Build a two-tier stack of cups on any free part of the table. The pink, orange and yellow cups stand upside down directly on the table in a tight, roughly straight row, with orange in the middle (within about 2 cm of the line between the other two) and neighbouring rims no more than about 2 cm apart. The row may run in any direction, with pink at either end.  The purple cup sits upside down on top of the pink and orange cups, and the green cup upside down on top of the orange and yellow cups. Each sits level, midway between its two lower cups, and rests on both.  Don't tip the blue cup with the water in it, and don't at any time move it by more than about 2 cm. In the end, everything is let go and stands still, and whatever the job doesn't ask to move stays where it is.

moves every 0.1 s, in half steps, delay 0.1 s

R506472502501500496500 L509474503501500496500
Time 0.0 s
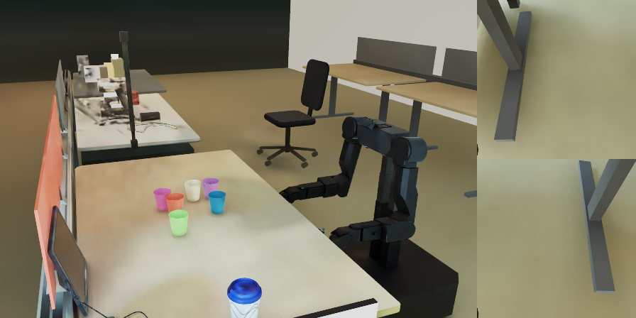C520 R537778783419555479467485593099e645751829 L581773657422552465466512593099e694751690

R509442503500500494500 L519452511505500493500
R510396502499500497500 L523406513503500497500
R514380509501502496500 L534392511505500493500
R507366515501502498500 L535382509503500493500
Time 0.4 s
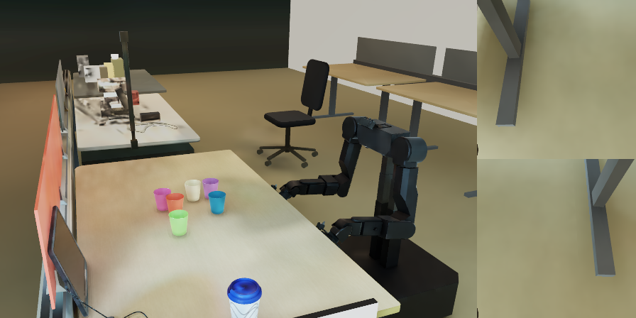C520 R542769782425564481465487593099e644751829 L584763659427560467466510594099e694751690

R506364513501500498500 L533380504503500493500
R496356505502502494500 L518374504506500489500
R496360500502502490500 L501362498505498487500
R493360491500502487500 L488358498507498488500
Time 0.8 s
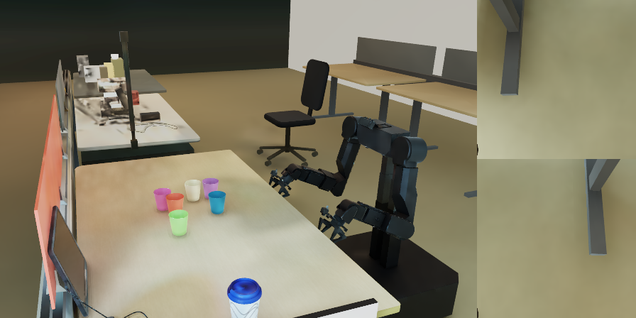C520 R546748784435574484464488593099e635747831 L592745662438573472467509594099e690747682

R492366493504502482500 L489368500509498482500
R488368487503502480500 L497380484490508469500e428122160
R498388527533500468500e232054710 L507388486501502458500e412110273
R505396543534508449500e302062618 L513388477506494449500e419136363
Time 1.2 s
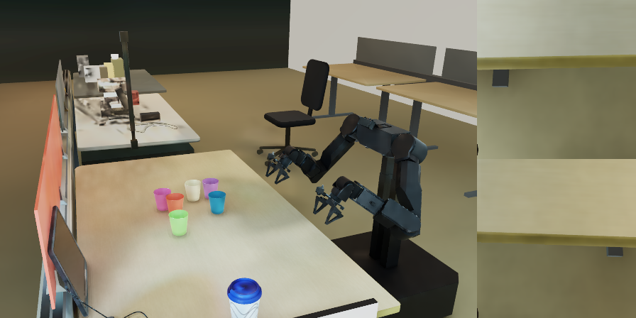C520 R543723774442578476460498591099e605724842 L587722665444581482469500595099e676714644

R501392560536518443500e369092560 L514378456504488448500e440170426
R485376575536524445500e429132525 L505366442502484454500e465218474
R467360577533528452500e477184504 L487372448504486461500e475272510
R460356551524524460500e507240477 L471384457504488472500
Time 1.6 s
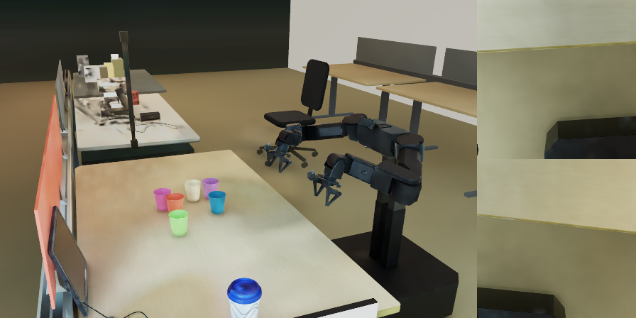C520 R547706773472595486455500590099e581669850 L588700666473596492470500596099e663660631

R457362523516518470500e523290455 L474404473509490469500
R459396508511514481500 L473422486508492473500
R474428490510506480500 L471418481502492484500
R484466498507506488500 L482454485502494490500
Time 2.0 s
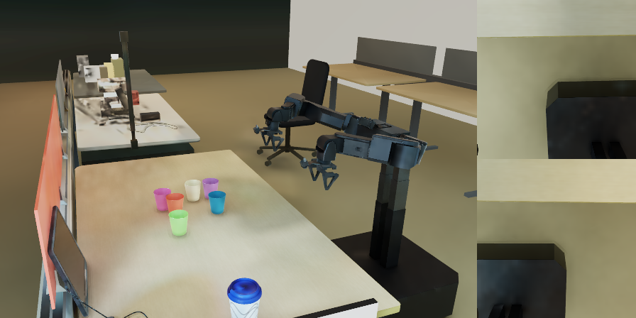C520 R543682777495600496463502593099e584630844 L585682663494600499467499594099e660631638

R476480506505508504500 L489486483497494497500e493472519
R492498504 L496504494
L498506499
L496500500
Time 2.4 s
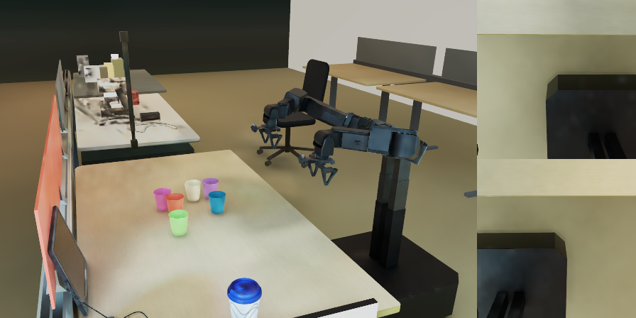C520 R541678777498600498465501594099e585624840 L584678661497600499465500594099e659623642

L496500500
L497502501
hold
hold
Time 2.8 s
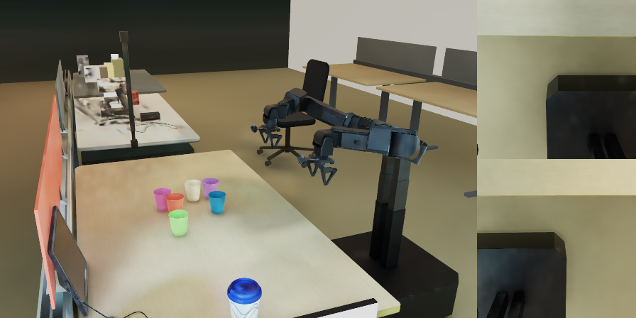C520 R541678777498600499465501594099e585624840 L583678661497600499465500594099e659623643

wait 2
Le499496502
hold
L498496499
L498492499
L498494499
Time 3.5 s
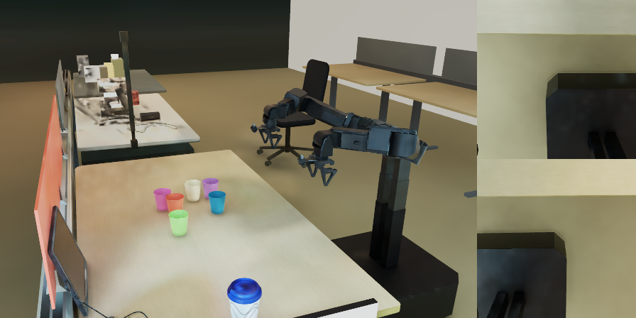C520 R541678777498600499465501594099e585624840 L584679661498600499465500594099e658623643

hold
hold
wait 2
Re502496501
hold
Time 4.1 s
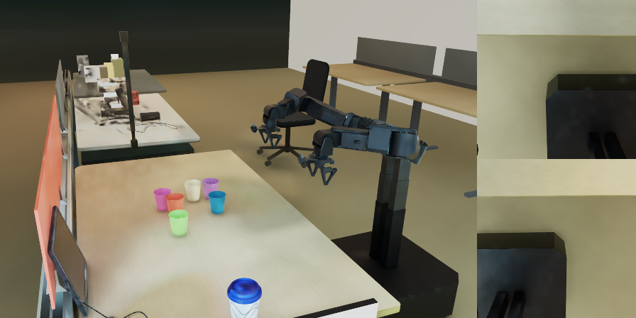C520 R541679777498600499465500594099e585624840 L583678661497600499465500594099e659623643

hold
R501494498
R501494498
R501496498
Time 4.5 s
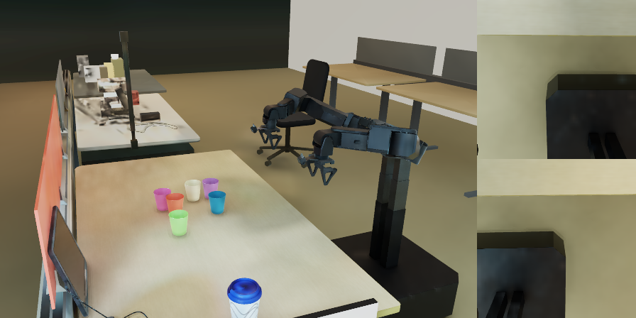C520 R541679777498600499466500594099e585624840 L583678661497600499465500594099e659623643

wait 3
B505500499
B510499499
B514498499
B518497500
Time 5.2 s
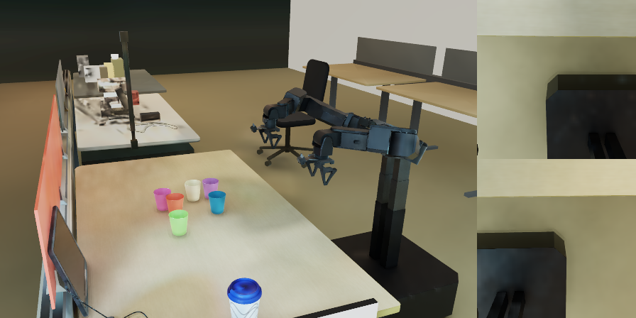C520 R540678777498600499466500594099e584623840 L583678661497600499465500594099e658622643

B519497500
B520497500
B520497500
B520496500
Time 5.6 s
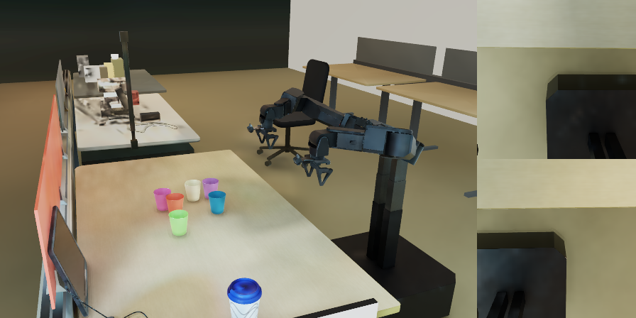C520 R536678776498600499466500594099e580623838 L578678660497600499465500594099e654622642

B520496500
B520496500
B520496500
B520497500
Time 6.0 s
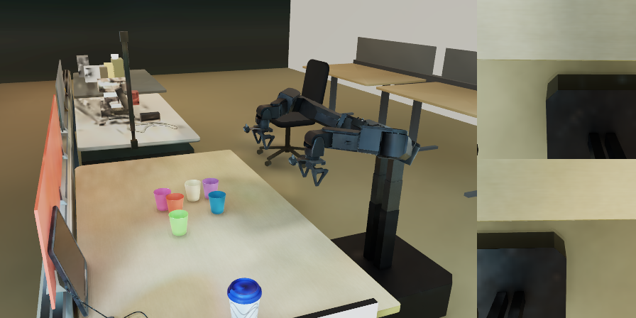C520 R531678775498600499466500594099e575623837 L574678659497600499465500594099e649622641

B520497500
B520497500
B520496500
B520496500
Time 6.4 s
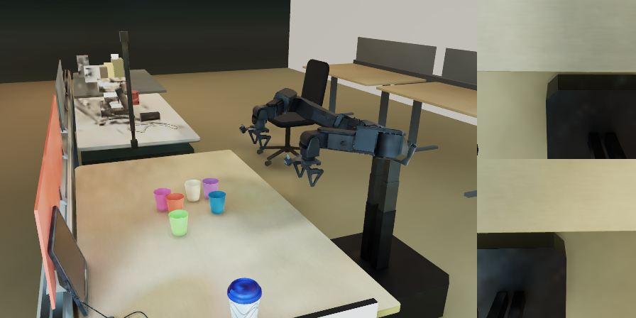C520 R526678773498600499466500594099e570623836 L569678658497600499465500594099e644622639

B520496500
B520496500
B520496500
B520496500
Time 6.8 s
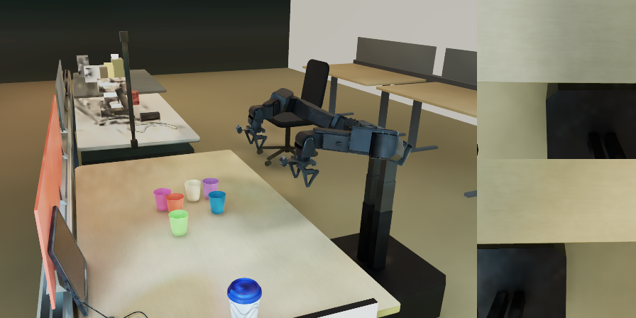C520 R521678772498600499466500594099e566623835 L564678657497600499465500594099e639622638

B520497500
B520497500
B520497500
B520496500
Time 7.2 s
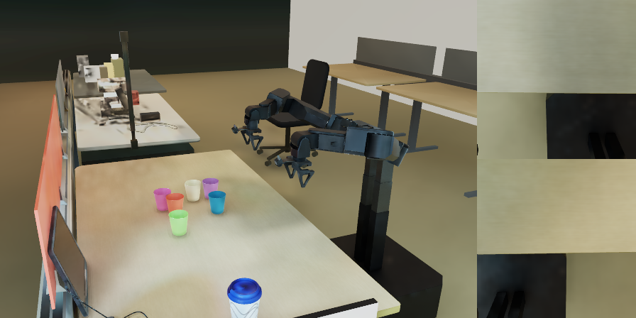C520 R517678771498600499466500594099e561623834 L559678656497600499465500594099e634622637

B520496500
B520496500
B520496500
B520496500
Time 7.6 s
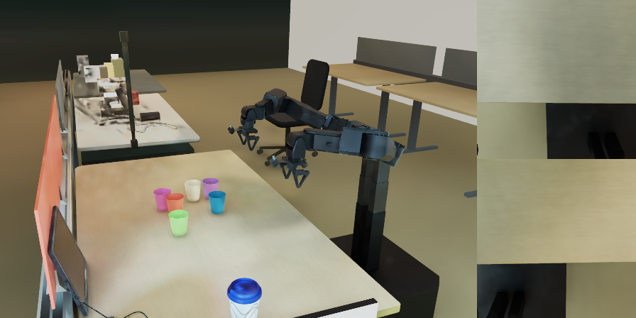C520 R512678770498600499466500594099e556623833 L554678655497600499465500594099e630622636

B520497500
B520497500
B520497500
B520496500
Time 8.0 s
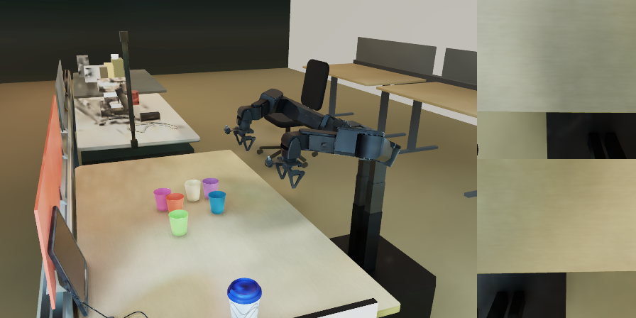C520 R507678769498600499466500594099e551623832 L550678654497600499465500594099e625622635

B520496500
B520496500
B520496500
B520496500
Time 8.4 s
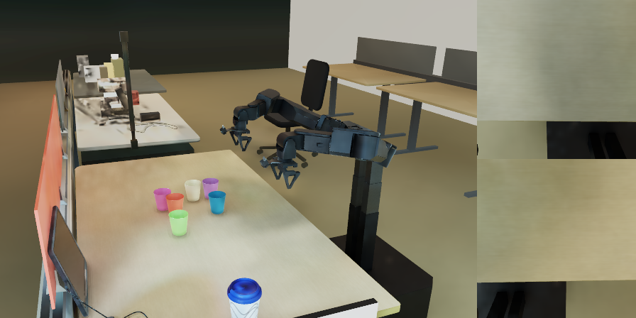C520 R502678768498600499466500594099e547623831 L545678653497600499465500594099e620622634

B520496500
B520497500
B520497500
B520497500
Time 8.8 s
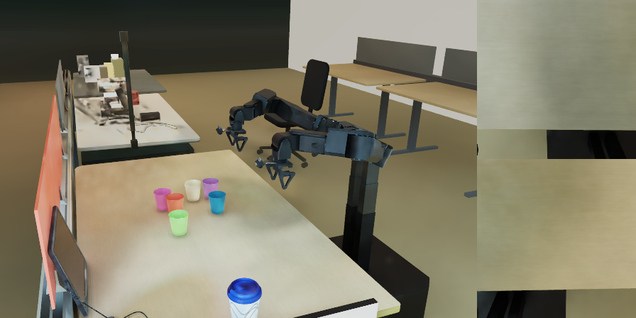C520 R498678767498600499466500594099e542623830 L540678652497600499465500594099e615622633

B520496500
B520496500
B520496500
B520496500
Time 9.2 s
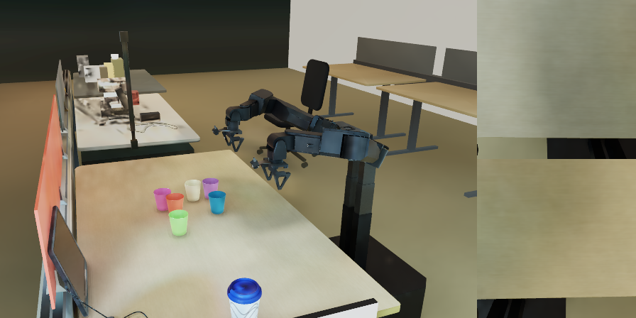C520 R493678766498600499466500594099e537623829 L535678650497600499465500594099e611622632

B520497500
B520497500
B520497500
B520496500
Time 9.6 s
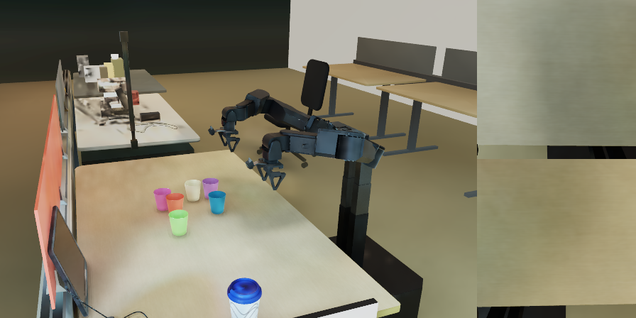C520 R488678765498600499466500594099e532623828 L531678649497600499465500594099e606622631

B520496500
B520496500
B520496500
B520496500
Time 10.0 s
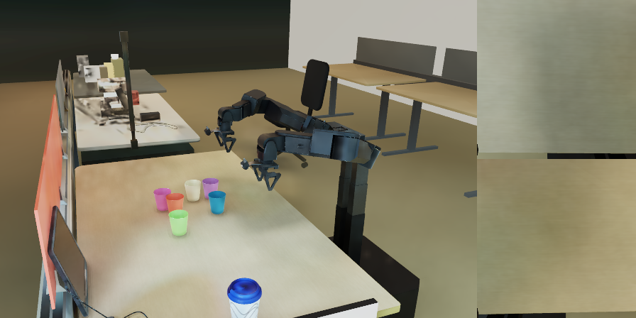C520 R483678764498600499466500594099e527623827 L526678648497600499465500594099e601622630

B520496500
B520497500
B520497500
B520497500
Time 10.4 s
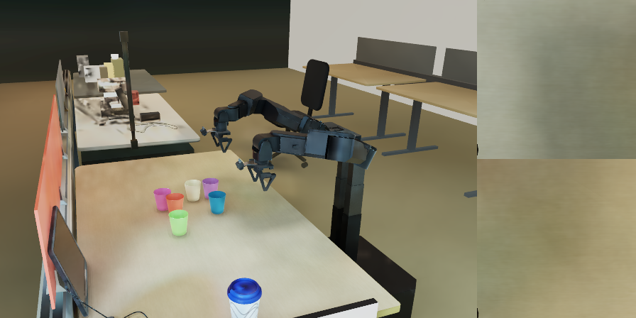C520 R478678763498600499466500594099e523623826 L521678647497600499465500594099e596622629

B520496500
B520496500
B520496500
B520496500
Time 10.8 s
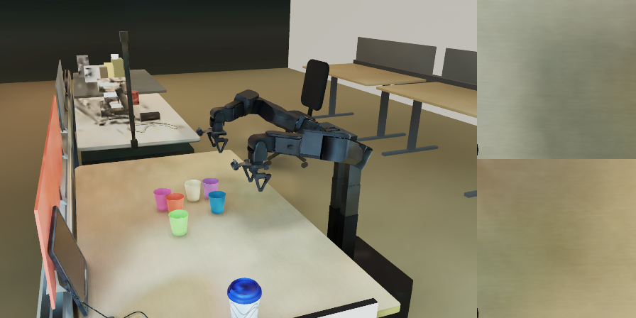C520 R474678762498600499466500594099e518623825 L516678646497600499465500594099e592622628

B519496500
B519497500
B519497500
B520497500
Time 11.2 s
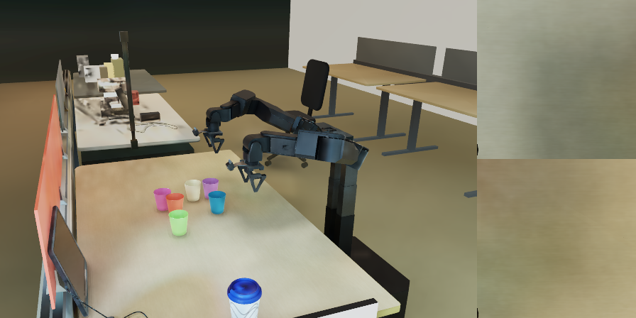C520 R469678761498600499466500594099e513623824 L512678645497600499465500594099e587622627

B520496500
B520496500
B520496500
B520496500
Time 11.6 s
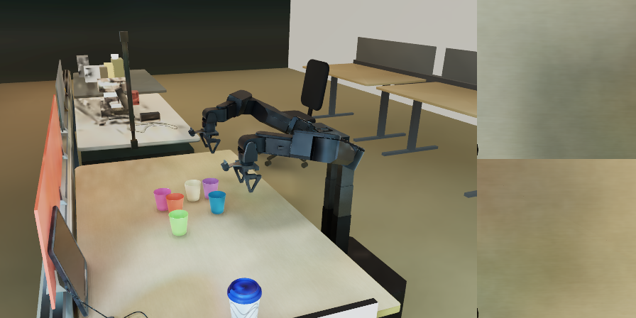C520 R464678760498600499466500594099e509623823 L507678644497600499465500594099e582622626

B520497500
B520497500
B520497500
B520496500
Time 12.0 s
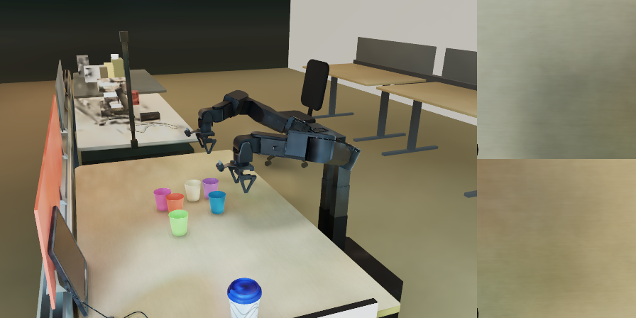C520 R460678759498600499466500594099e504623822 L502678643497600499465500594099e577622625

B520496500
B520496500
B520496500
B520496500
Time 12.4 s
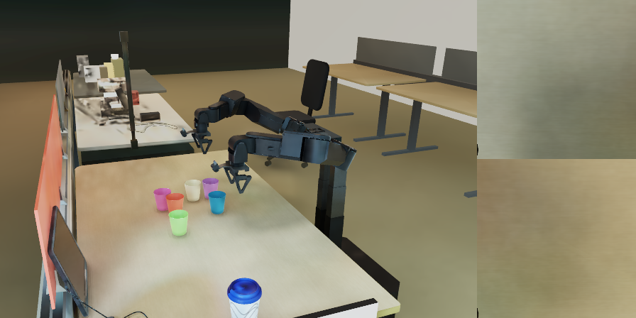C520 R455678758498600499466500594099e499623821 L497678642497600499465500594099e573622624

B520496500
B520497500
B520497500
B520497500
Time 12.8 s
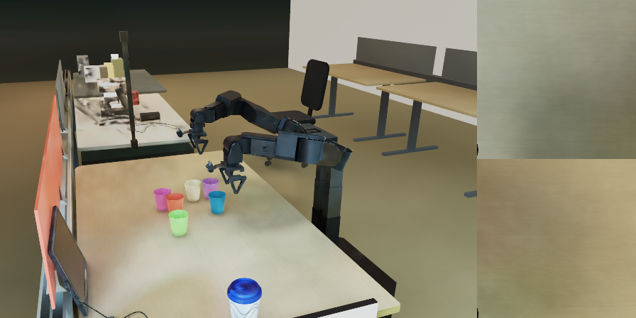C520 R450678757498600499466500594099e494623820 L493678641497600499465500594099e568622623

B520496500
B520496500
B520496500
B520496500
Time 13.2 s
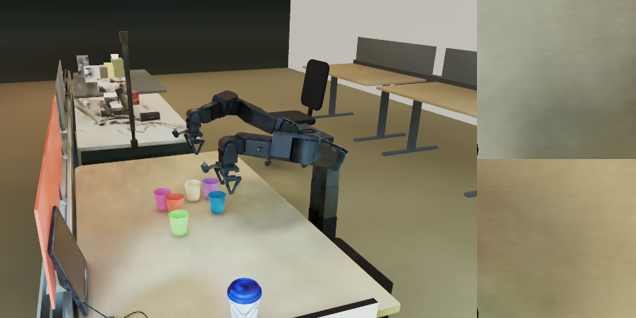C520 R445678756498600499466500594099e489623819 L488678640497600499465500594099e563622622

B520496500
B520496500
B520497500
B520497500
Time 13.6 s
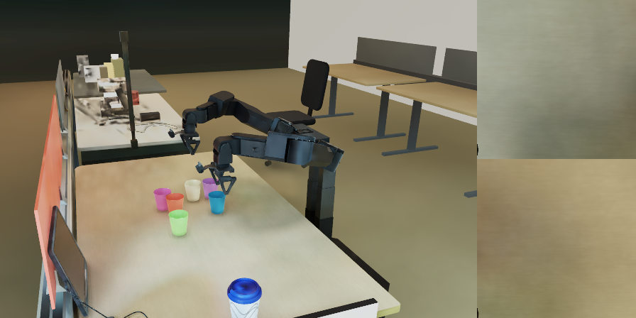C520 R440678755498600499466500594099e485623818 L483678639497600499465500594099e558622621

B520497500
B520496500
B520496500
B520496500
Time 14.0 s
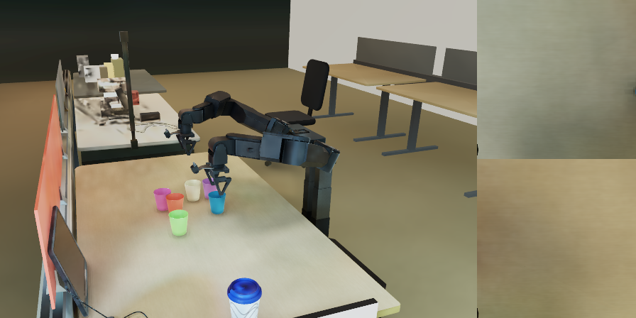C520 R436678754498600499466500594099e480623817 L478678638497600499465500594099e553622620

B520496500
B520497500
B520497500
B515497500
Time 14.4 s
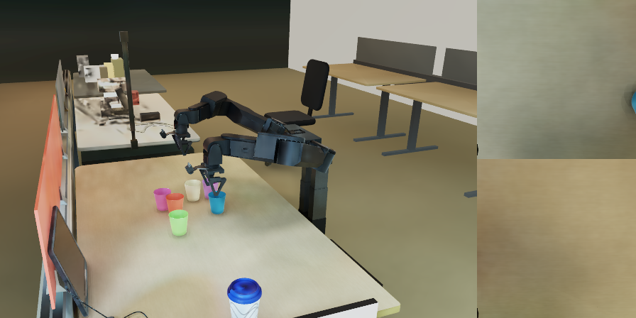C520 R431678753498600499466500594099e475623816 L473678637497600499465500594099e549622619

B510498500
B505498500
hold
hold
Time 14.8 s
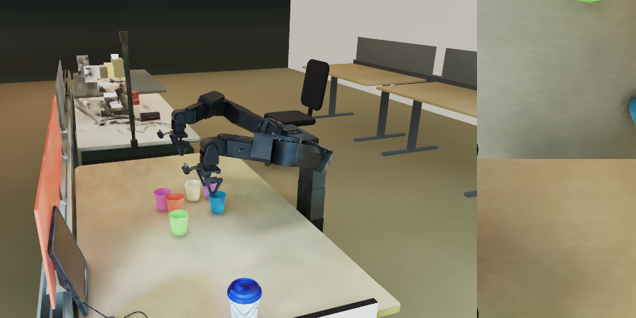C520 R428678752498600499466500594099e473623815 L471678636497600499465500594099e546623618

hold
R497496501495496507500 L481508516500508504500
R497490501491492512500 L464514534502518507500
R502486505491488514500 L451518550502524507500
R500480511487488517500e528478534 L446522553502526507500e456490533
R497478514488492515500e530472528 L456518543502520507500e465484532
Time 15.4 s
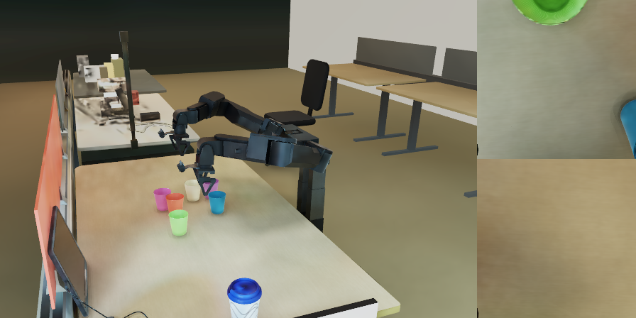C520 R428678750491599493459502591099e473623817 L463680643491600501478497598099e541623620

R497474518494492515500 L457514529495518507500
R494484515490490515500 L450504537500522511500
R498490516491492514500 L453510536501518509500
R499484515490492515500 L452520542502520507500
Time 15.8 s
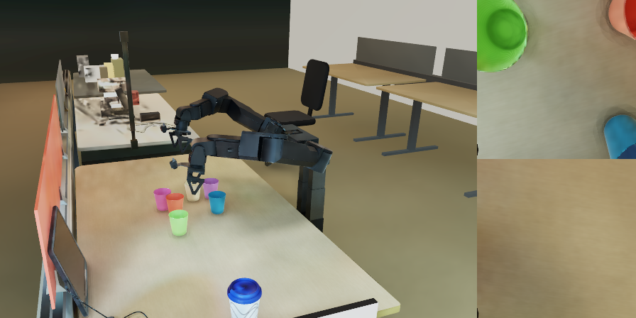C520 R427675752482597486452503588099e478620822 L454682651486599502495497600099e534622626

R500476506487488519500e523498536 L450522543502522507500e459512530
R501474509487490517500e524496534 L453516540502520507500e464508529
R501476515491492514500 L456516539502520507500
R499486515490490515500 L452524538502520507500
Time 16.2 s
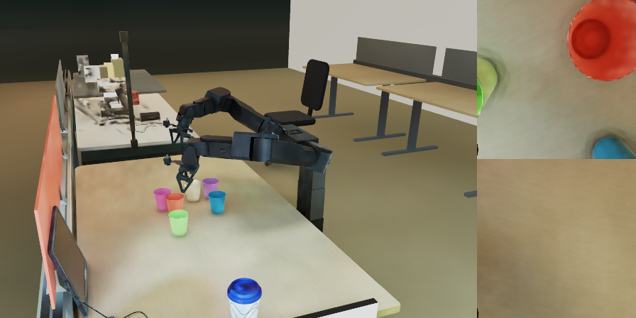C520 R427671752472593477444504583099e481621828 L444685661480598506512497599099e526624631

R499486515491492514500 L455526535500518504500
R500482513489492513500 L452518542502520507500
R497474508487490519500 L445514546503522510500
R498476510489490517500 L452516538504518508500
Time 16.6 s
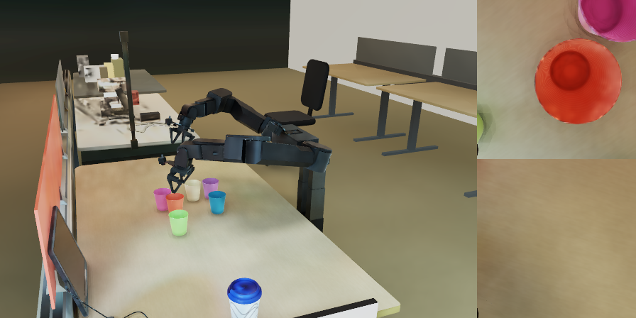C520 R426669753466589469438503579099e483623833 L435689668476597509528498596099e519628636

R500480511490492515500 L454518536502516507500
R501480509489492513500 L458514532502516507500
R501480509491492512500 L461512530502514505500
R498482512492496510500 L468512524502510505500
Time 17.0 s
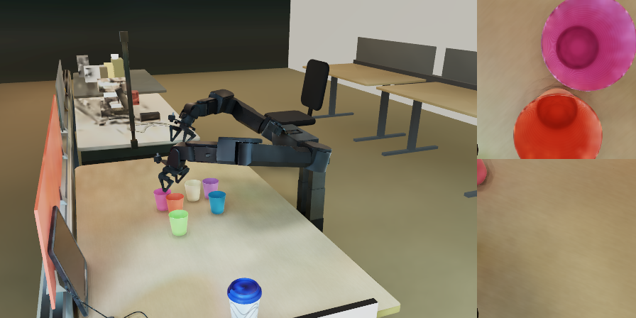C520 R426667753461584462432502574099e485625838 L427691676473595513542499591099e513631642

R499488508493498506500 L479508509
R499490508495498507500 L484508509501504503500
R500490506495498507500 L484508513501506503500
R501490509495498507500 L483510517502506501500
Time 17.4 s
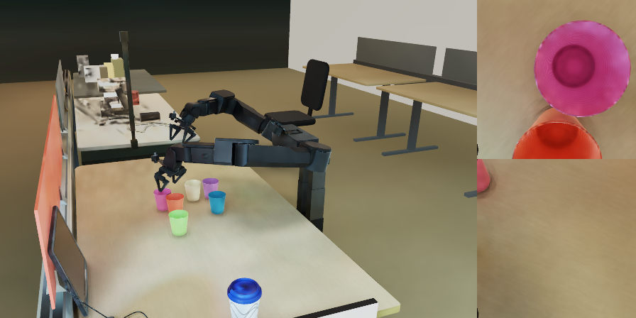C520 R425665753458581458431501572099e486626840 L423692678472595515546500589099e510633646

R501490509495498507500 L486508516502506501500
R499490508496498505500 L486506510501504503500
R500490506496498505500 L488506508
R497490509496500505500 L488508510501504503500
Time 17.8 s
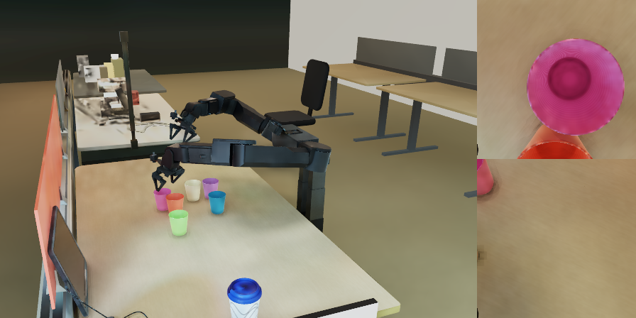C520 R426665753457579456429501570099e487627841 L420693681471594516550501587099e507635648

R498492510496500505500 L491508512
R498492510 L495508507
R501492509 L499504504
R500492506 L499504504
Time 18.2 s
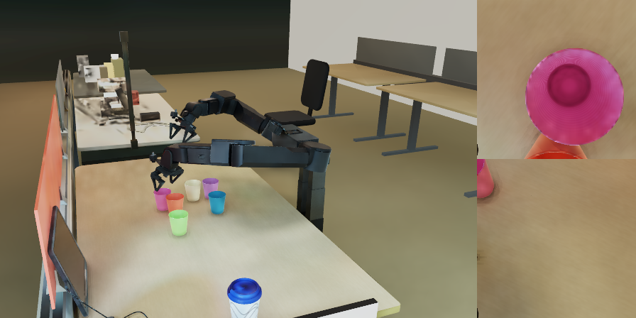C520 R425664754456578455428500570099e487627842 L419694682470594516551501586099e507635650

R500496506 L500504504
L500504504
L500506504
L499504502
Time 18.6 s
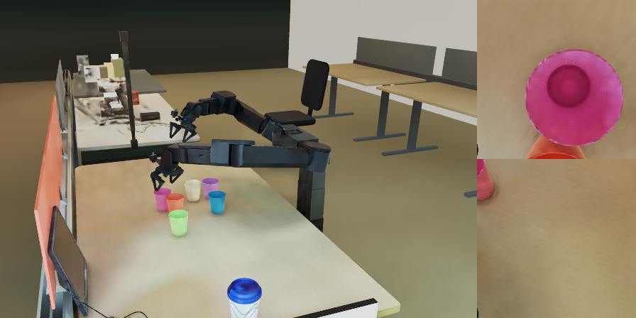C520 R425663755455577455429500570099e488628842 L419694682470594517552501586099e506636650

hold
hold
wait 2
L497518509
L493536519
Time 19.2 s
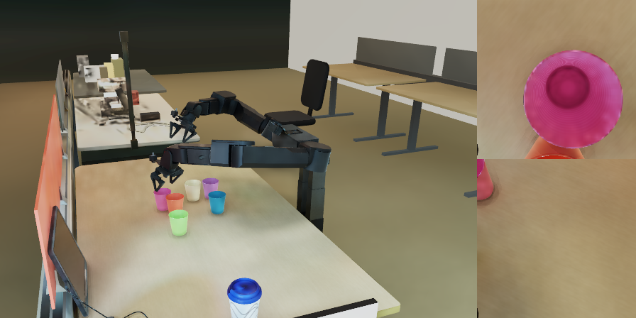C520 R425663755455577454429500570099e488628843 L418694682470594517552501586099e506637650

L494548523
L493546519
L493532508
L493526502
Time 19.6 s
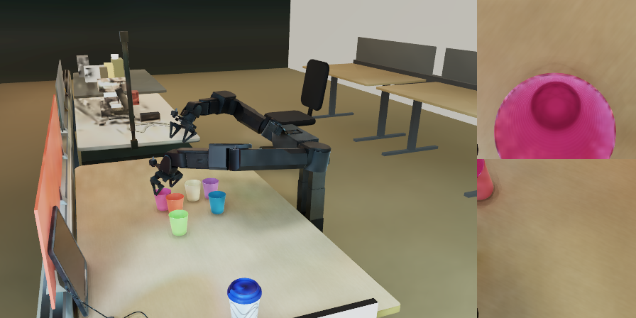C520 R425663755455577454429500570099e488628843 L417701688470594519553500585099e503640652

L496520499
L496520499
L496518500
L494520500
